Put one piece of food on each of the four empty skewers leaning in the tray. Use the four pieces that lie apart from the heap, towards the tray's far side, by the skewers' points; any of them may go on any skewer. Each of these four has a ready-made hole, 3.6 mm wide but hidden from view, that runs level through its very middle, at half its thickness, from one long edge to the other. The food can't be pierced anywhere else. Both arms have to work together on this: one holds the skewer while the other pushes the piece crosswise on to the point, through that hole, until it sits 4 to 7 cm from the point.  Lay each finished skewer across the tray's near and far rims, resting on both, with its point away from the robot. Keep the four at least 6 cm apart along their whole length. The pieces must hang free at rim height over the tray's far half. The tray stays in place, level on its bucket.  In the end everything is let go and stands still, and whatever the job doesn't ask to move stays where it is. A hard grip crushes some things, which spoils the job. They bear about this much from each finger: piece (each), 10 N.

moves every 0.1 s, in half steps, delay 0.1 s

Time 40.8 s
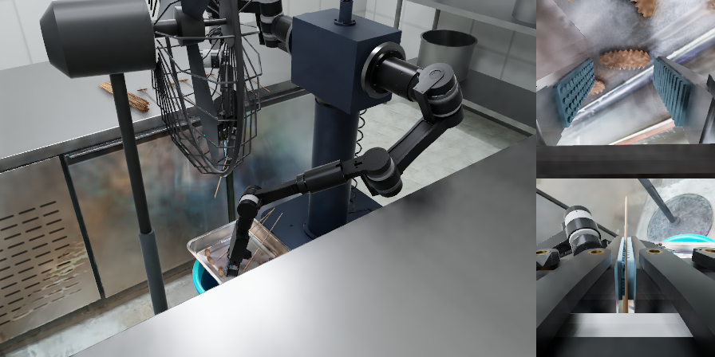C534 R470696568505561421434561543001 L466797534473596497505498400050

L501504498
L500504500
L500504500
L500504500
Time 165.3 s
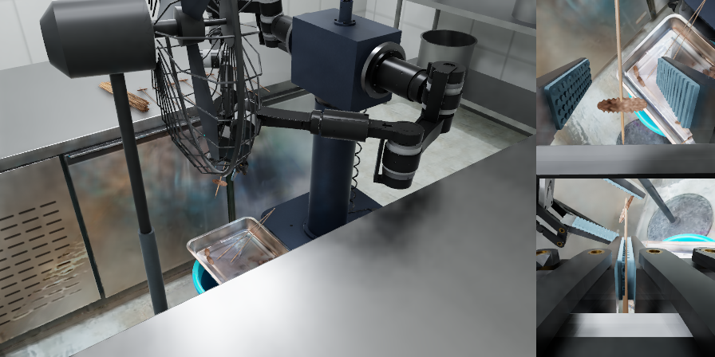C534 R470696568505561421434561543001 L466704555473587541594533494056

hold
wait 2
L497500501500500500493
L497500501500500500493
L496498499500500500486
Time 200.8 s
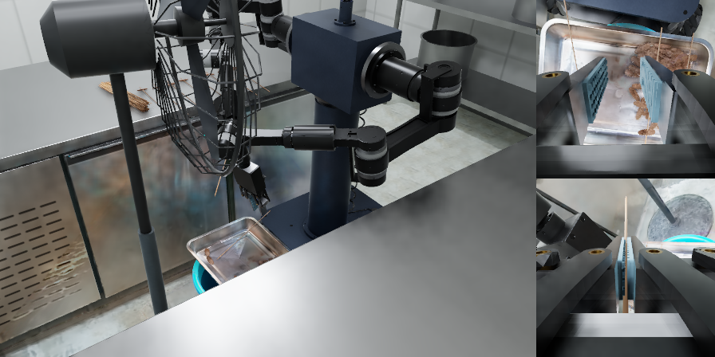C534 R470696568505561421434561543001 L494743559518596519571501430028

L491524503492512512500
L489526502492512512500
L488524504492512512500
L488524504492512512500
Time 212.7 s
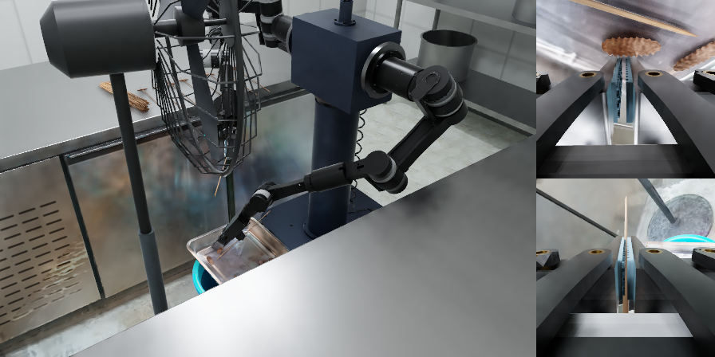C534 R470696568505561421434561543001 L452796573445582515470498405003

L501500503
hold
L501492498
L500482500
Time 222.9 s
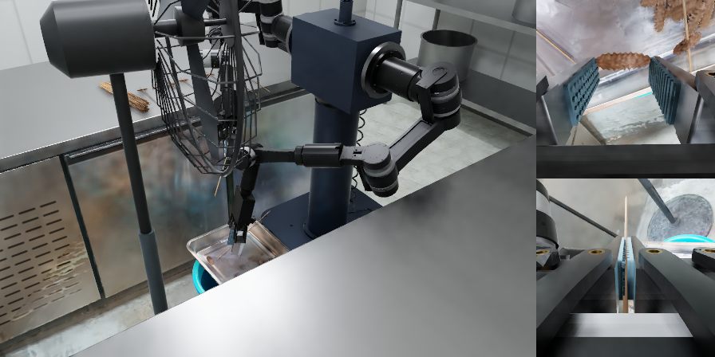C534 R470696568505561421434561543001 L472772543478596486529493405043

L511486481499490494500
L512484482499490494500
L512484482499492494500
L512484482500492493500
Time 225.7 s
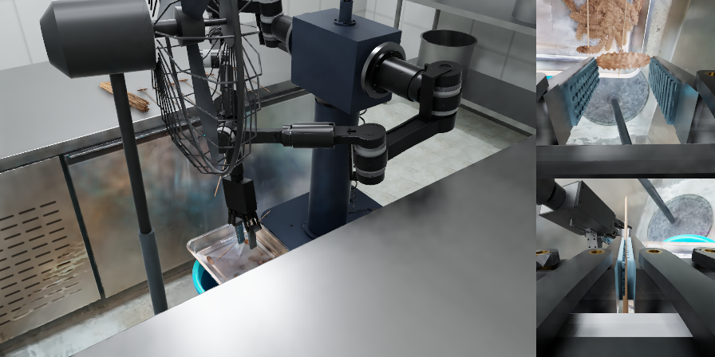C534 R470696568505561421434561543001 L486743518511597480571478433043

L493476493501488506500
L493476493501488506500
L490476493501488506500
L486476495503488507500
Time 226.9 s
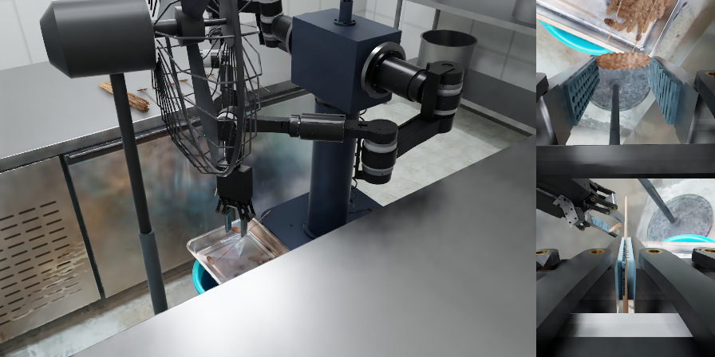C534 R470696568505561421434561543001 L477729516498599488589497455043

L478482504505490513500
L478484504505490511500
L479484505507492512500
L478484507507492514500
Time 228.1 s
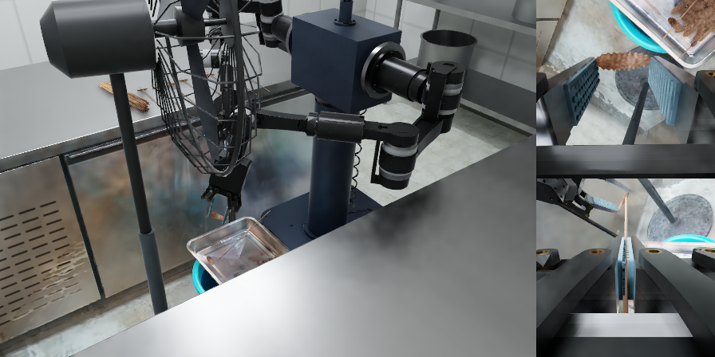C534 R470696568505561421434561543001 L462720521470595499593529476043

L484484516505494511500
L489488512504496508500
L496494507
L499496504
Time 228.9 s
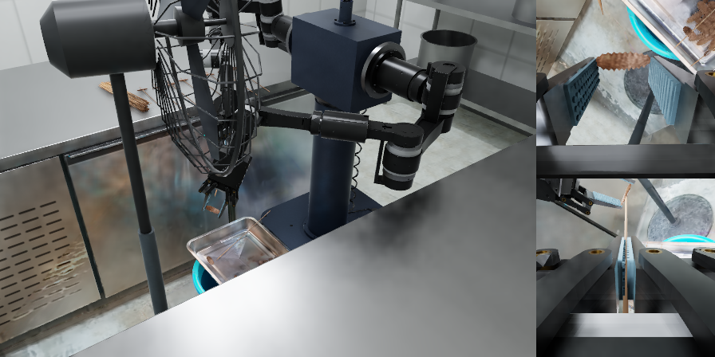C534 R470696568505561421434561543001 L460716524464593502591536481043

L501498506
L499498504
L499498504
L501498503
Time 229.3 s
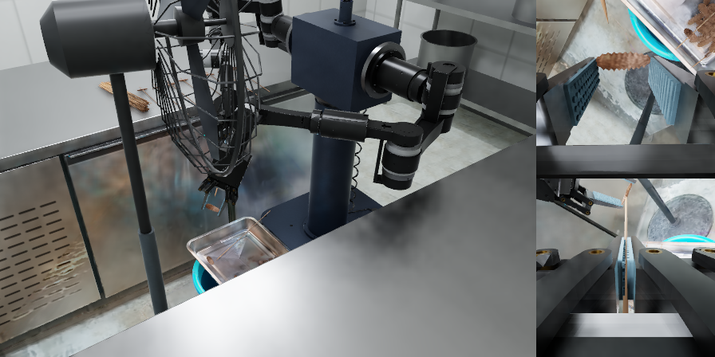C534 R470696568505561421434561543001 L459716525464593502591536481043

L501496503
L499496504
L499498504
L501498506501500503500
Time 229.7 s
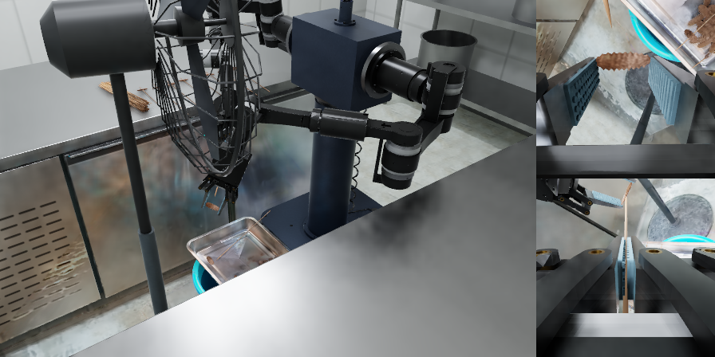C534 R470696568505561421434561543001 L459715526464593502591536481043

hold
hold
hold
hold
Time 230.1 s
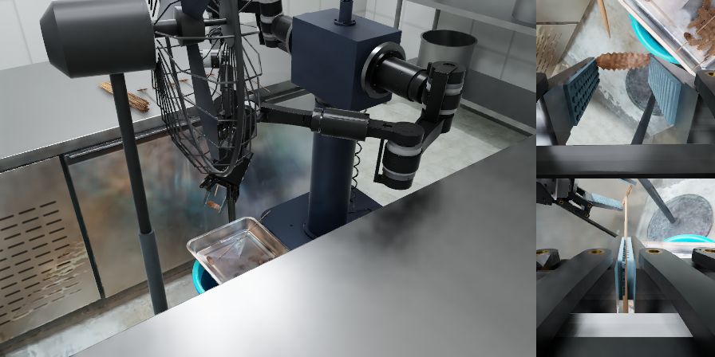C534 R470696568505561421434561543001 L460715527463593502591537481043

hold
hold
L497494505
L493488510501498498500
L496492507
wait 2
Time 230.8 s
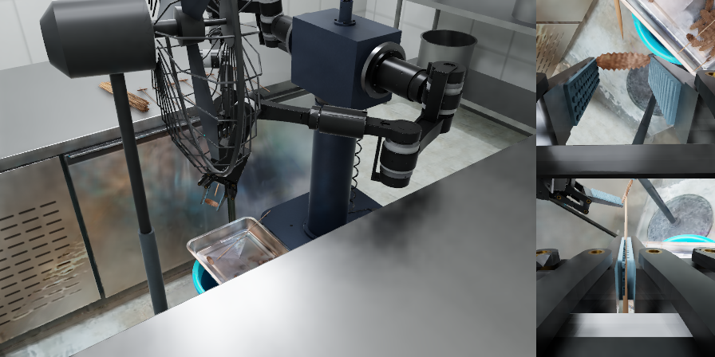C534 R470696568505561421434561543001 L459713528463593502591537482043

hold
L501500503
L502498504
L502498504
L502498504
L502500504
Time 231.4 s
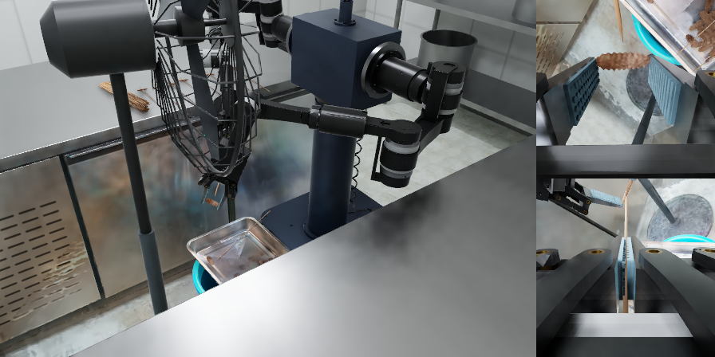C534 R470696568505561421434561543001 L459713529463593502591537482043

L502500504
L502498504
hold
hold
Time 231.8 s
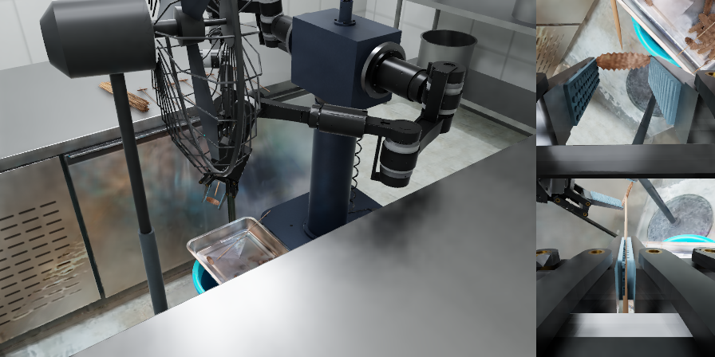C534 R470696568505561421434561543001 L459713530463593502591537482043

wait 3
L501498503
L502498504
L502498504
L502498504
L502498504
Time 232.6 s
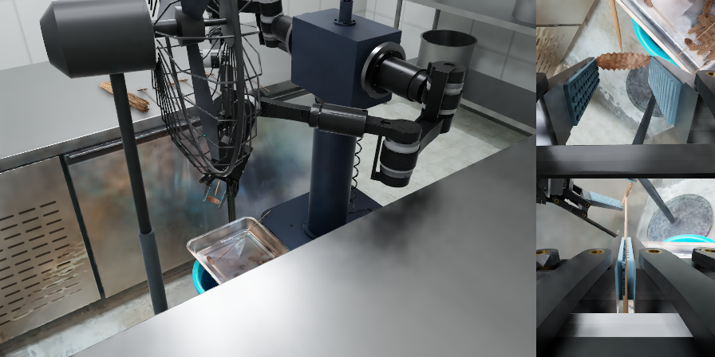C534 R470696568505561421434561543001 L460713531463593502591537482043

L501498506
hold
hold
hold
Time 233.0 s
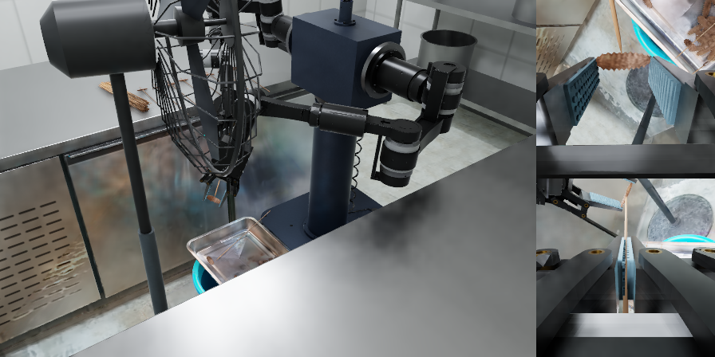C534 R470696568505561421434561543001 L460712531463593502591537482043

hold
L502496508
L503492514
L504490519
L505490521
L504494512
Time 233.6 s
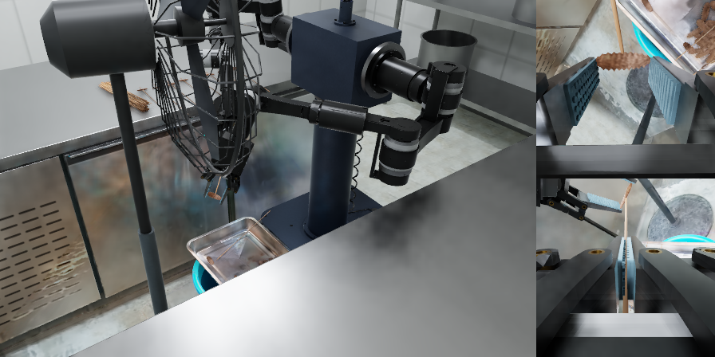C534 R470696568505561421434561543001 L461711534463593502591537482043

L502494511
L502492516
L503494514
L503494514
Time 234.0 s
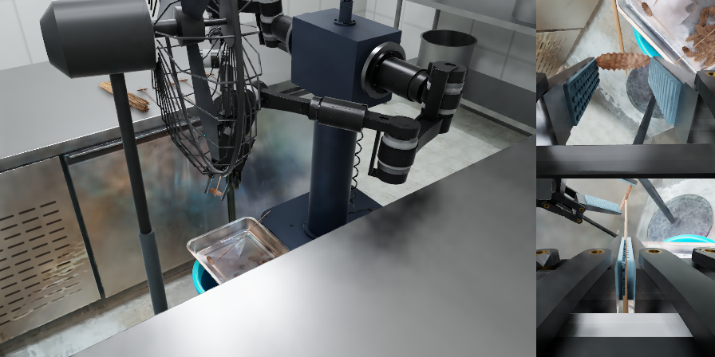C534 R470696568505561421433561543001 L461709536463593502591537482043

L503494514
L502494511
L503496509
L503496509
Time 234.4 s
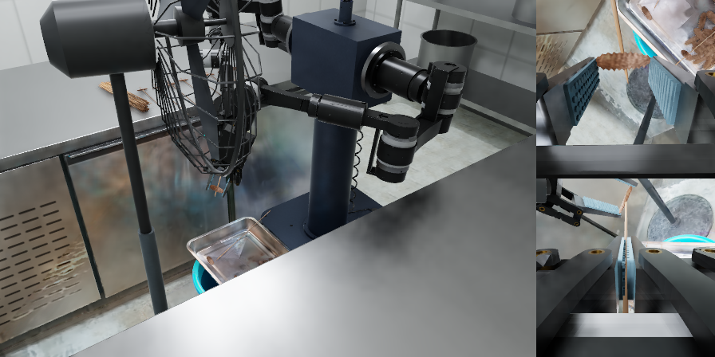C534 R470696568505561421433561543001 L462708539463593502591537482043

L500496510
L502496508
L502496508
L500498507
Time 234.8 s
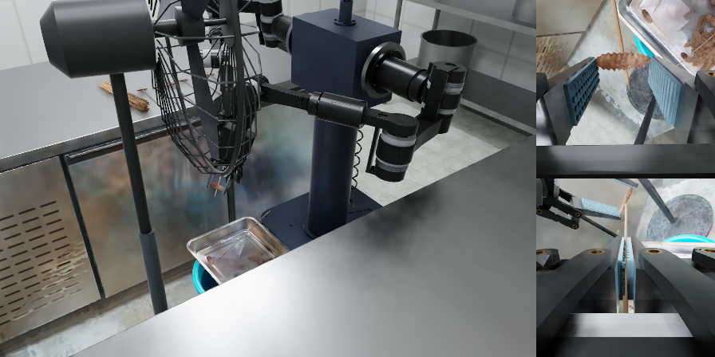C534 R470696568505561421433561543001 L462707541463593502591537482043

L501498506
L501498506
L501498506
L502498504
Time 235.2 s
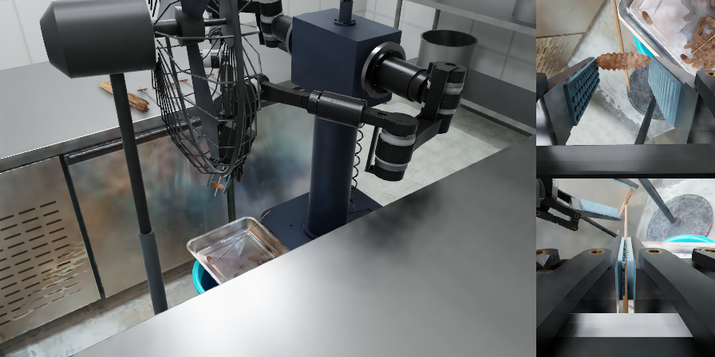C534 R470696568505561421433561543001 L462707542463593502591537482043

L501498503
L499498504
L501498506
L501498506
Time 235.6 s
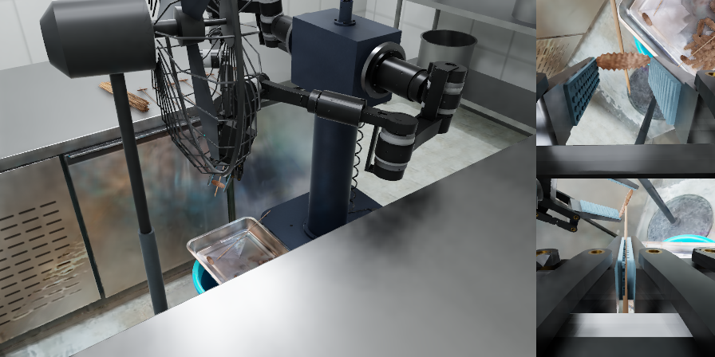C534 R470696568505561421433561543001 L463707543463593502591537482043

L499498504
L501498506
L502498504
L502498504
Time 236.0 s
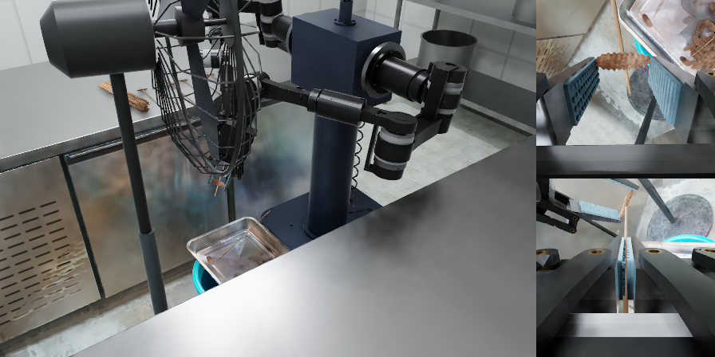C534 R470696568505561421433561543001 L463706543463593502591537482043

L501498503
hold
hold
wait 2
L499500502500500500513
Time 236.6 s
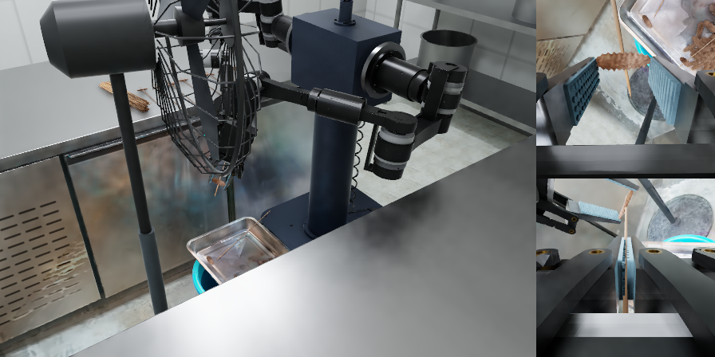C534 R470696568505561421433561543001 L463706544463593502591537482043

L499500502500500500513
L502500501500500500510
hold
hold
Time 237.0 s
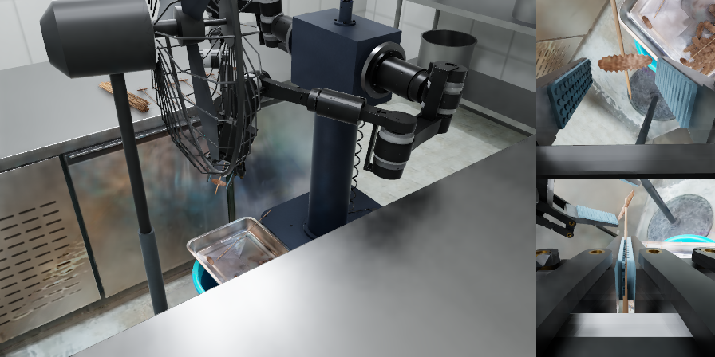C534 R470696568505561421433561543001 L463706545463593502591537482054

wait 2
L502498508508500498500
L503496514518500495500
L502496511518500495500
L502498511517502497500
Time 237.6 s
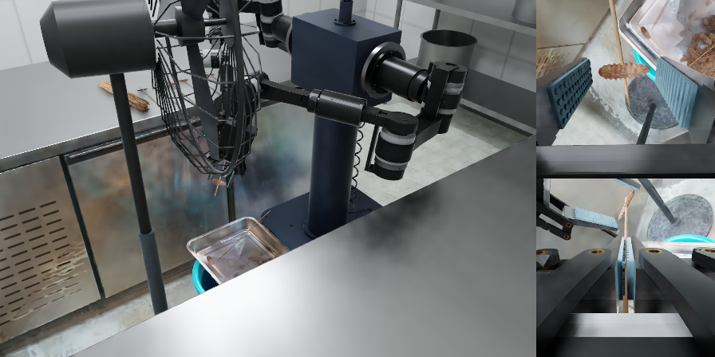C534 R470696568505561421433561543001 L464705547465593509592536484054

L503498514517502497500
L502496511514500497500
L502496508511500498500
L502498508511500498500
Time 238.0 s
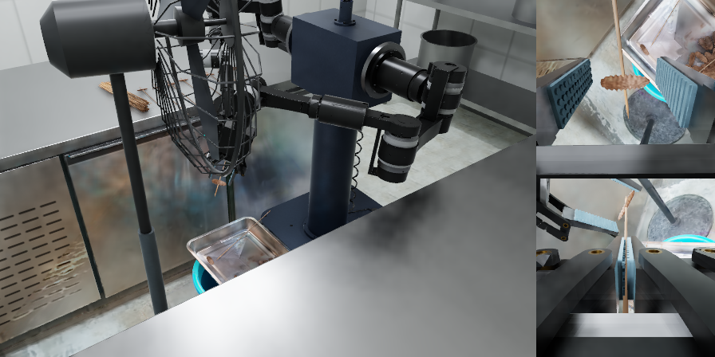C534 R470696568505561421433561543001 L464705549468592520593535487054

L502498508511500498500
L502498508511500498500
L501498506508502498500
L501500506508502498500
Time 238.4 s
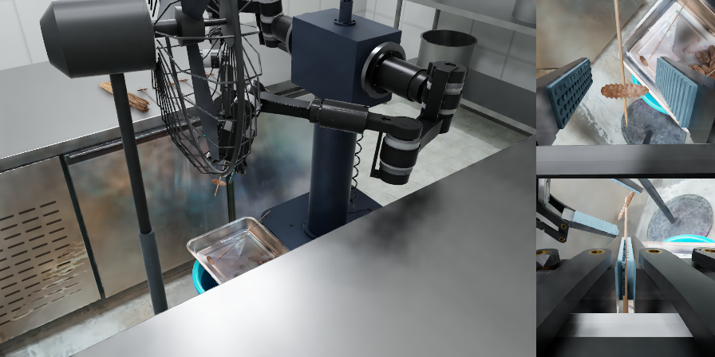C534 R470696568505561421433561543001 L465704551469591528593535490054

L501500506508500498500
L502498504
L501498506506500499500
L499500504507500497500
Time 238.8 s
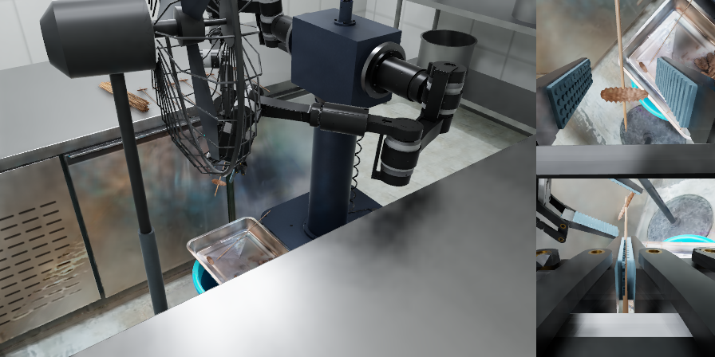C534 R470696568505561421433561543001 L465704552470590532594534491054

L499498504506500499500
L502498504506502499500
L502500504506502499500
L501500506507500500500
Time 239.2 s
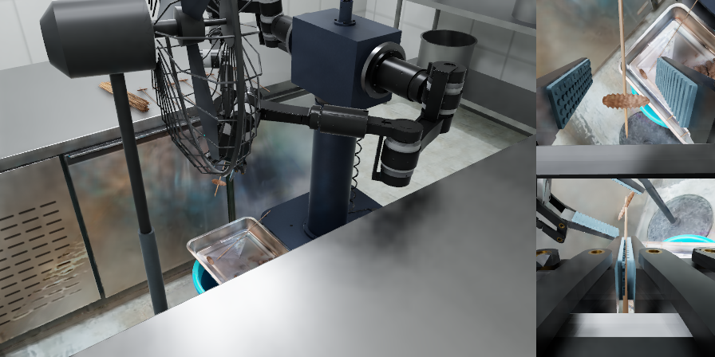C534 R470696568505561421433561543001 L465704554471588537594534492054

L501498506508500498500
L501498506507500497500
L501498503506500499500
hold
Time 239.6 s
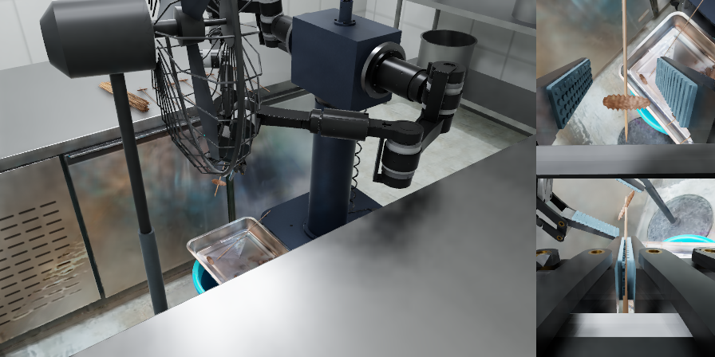C534 R470696568505561421433561543001 L465703554472587541594533494054

hold
hold
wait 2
L502500501500500500493
L500500500500500500493
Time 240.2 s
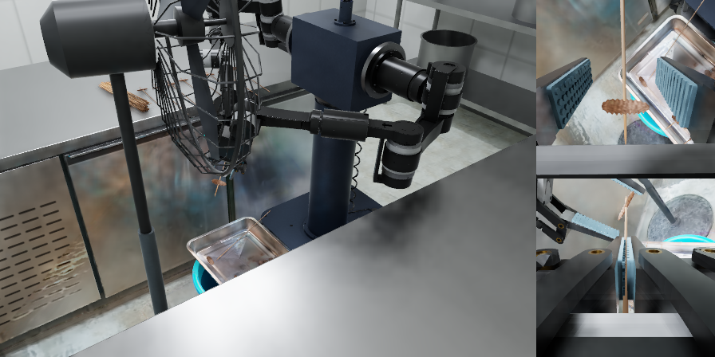C534 R470696568505561421433561543001 L465703555472586542594533494054

L498500499500500500486
L501500503500500500486
L502500501500500500486
L500500500500500500486
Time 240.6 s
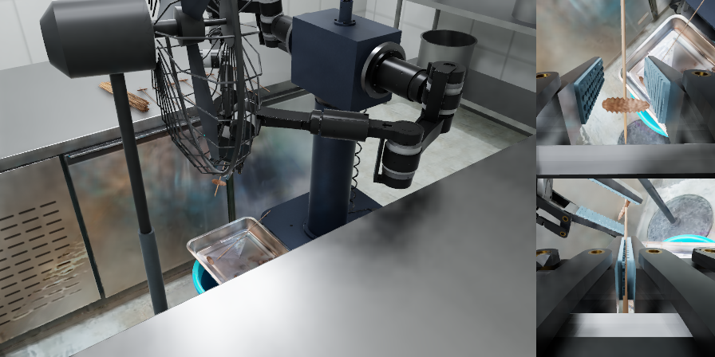C534 R470696568505561421433561543001 L465703555472586542594533494032

L500500500500500500486
L500500500500500500486
L500500500500500500490
L500500500500500500493
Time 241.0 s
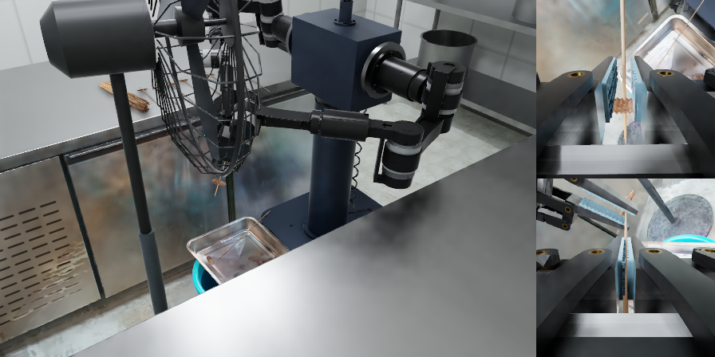C534 R470696568505561421433561543001 L465703555472586542594533494009

L500500500500500500495
hold
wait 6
R500500500500500500528
R498500499500500500528
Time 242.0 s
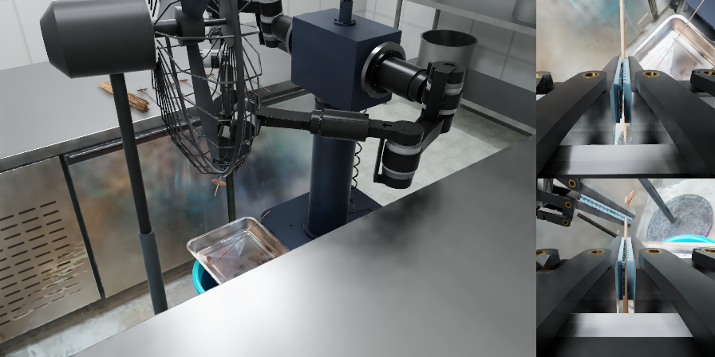C534 R470696568505561421433561543004 L465703555472586542594533494001

R500500500500500500522
R503500499500500500505
hold
hold
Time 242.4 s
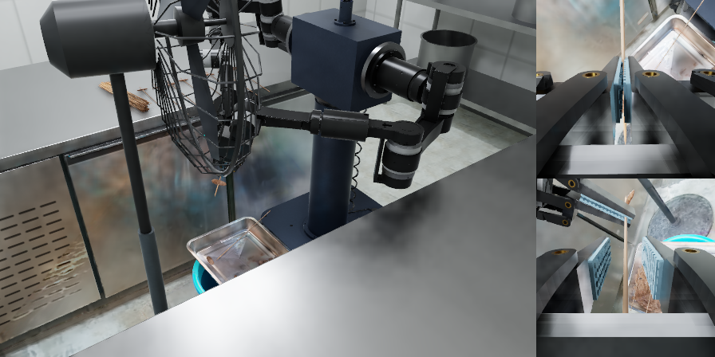C534 R470696568505561421434561543027 L465703555472586542594533494001

hold
L507510500
L516518498
L518520498
L518520498
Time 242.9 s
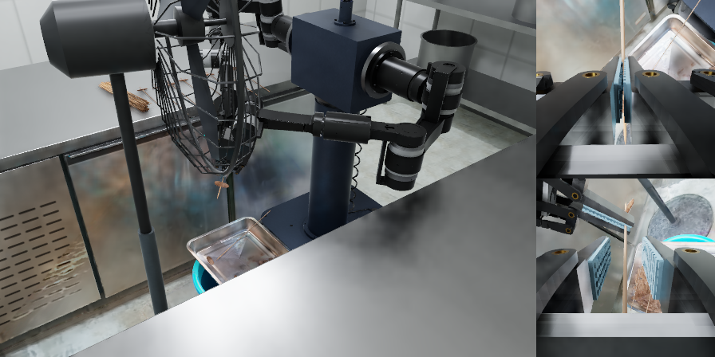C534 R470696568505561421434561543027 L468706555473586542594533494001

L517522497
L516522498498500499500
L514522497495502497500
L512522496495504497500
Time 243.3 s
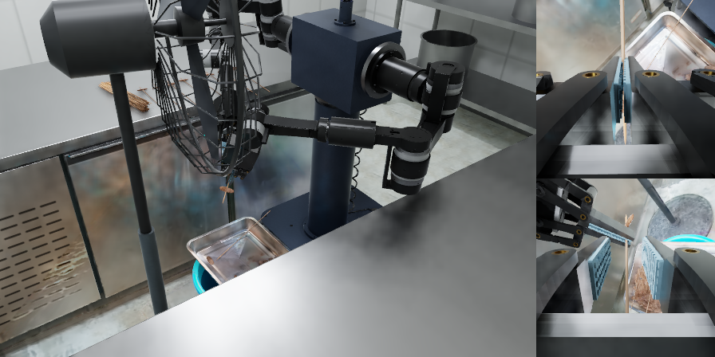C534 R470696568505561421434561543027 L471710554473587541594533493001

L509524497493506496500
L507526497490506493500
L504526498487506494500
L501526496486508493500
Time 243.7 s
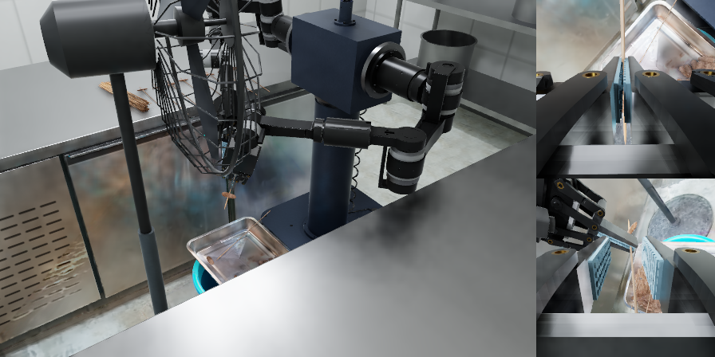C534 R470696568505561421434561543027 L473716553478590537595528488001

L502526494487510491500
L501526496487510491500
L499526497486510493500
L499526497486510493500
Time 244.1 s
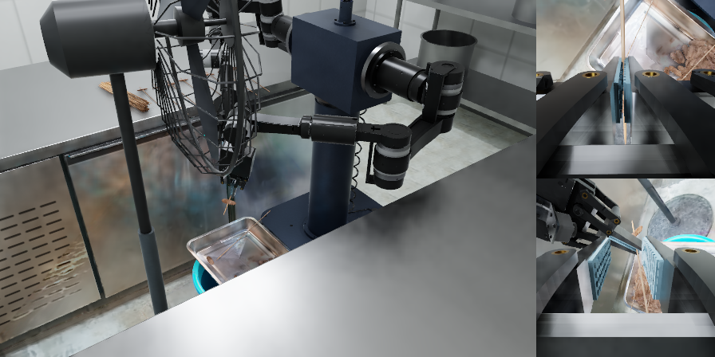C534 R470696568505561421434561543027 L473721551486595528596521479001

L499528497487510494500
L499528497487510494500
L499526497488510497500
L499526497488510497500
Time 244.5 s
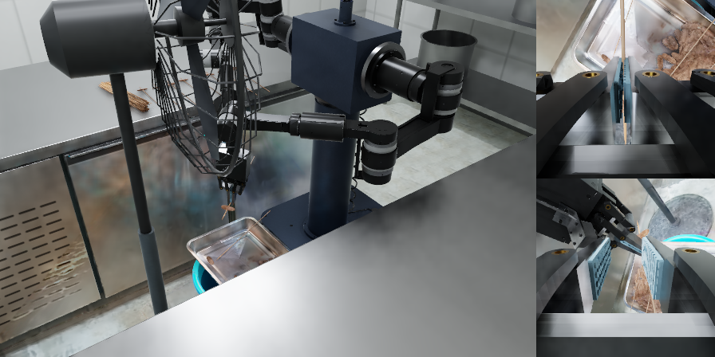C534 R470696568505561421434561543027 L473727550492598519594514470001

L501528496489510498500
L501528498491510499500
L501526496491510499500
L501526496491510499500
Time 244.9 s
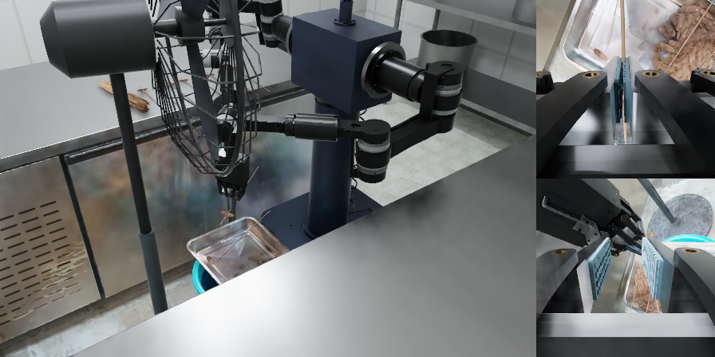C534 R470696568505561421434561543027 L473733549494599512592510462001

L501528496491510499500
L499528497493510500500
L499526497493508503500
L501526496493508503500
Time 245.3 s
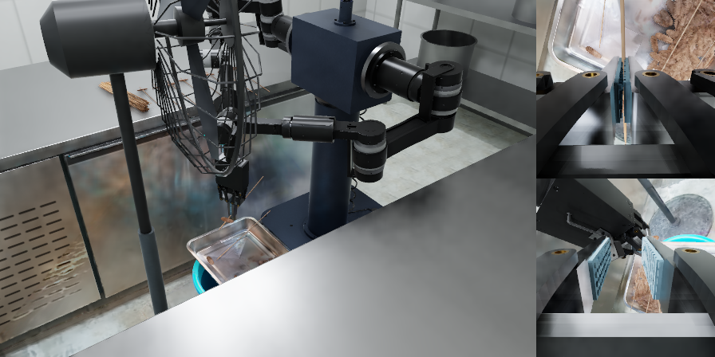C534 R470696568505561421434561543027 L473739548495600506589507455001

L499528494493510503500
L501528496493510503500
L501526496496508502500
L499526497496508502500
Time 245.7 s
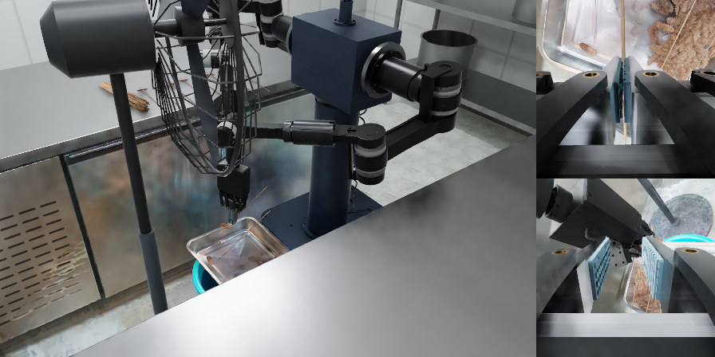C534 R470696568505561421434561543027 L473745546494600501586506449001

L499528497495508504500
L499528494495508504500
L501526496498510503500
L501526496498510503500
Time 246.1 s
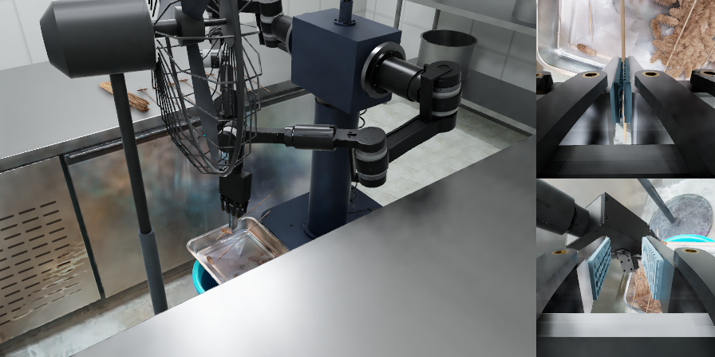C534 R470696568505561421434561543027 L473751546491600499582506443001

L501528496496508502500
L499528497499508502500
L499526497499508502500
L501526496498508503500
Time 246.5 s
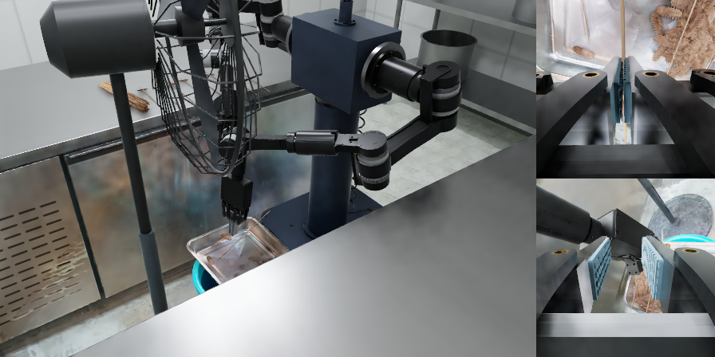C534 R470696568505561421434561543027 L473756545489599498577507437001

L501528496499508502500
L499528494498508499500
L499526497500508500500
L499526497499508502500
